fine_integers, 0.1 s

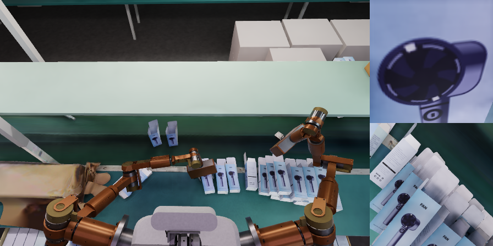R 398 -435 381, 28 0 -96, 60 -78 18, 84. L 353 -105 42, -16 -28 -95, 17 -95 26, 74. Camera -95 -16 1311, 55 3 -83, 2 -100 -2
39809,-43478,38073,28424,10092,4128,8386,35277,-10472,4209,28478,2158,-2586,7407

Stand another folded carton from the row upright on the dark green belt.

39809,-43478,38073,28418,10072,4135,8382,34959,-10537,3742,28485,2153,-2628,6861
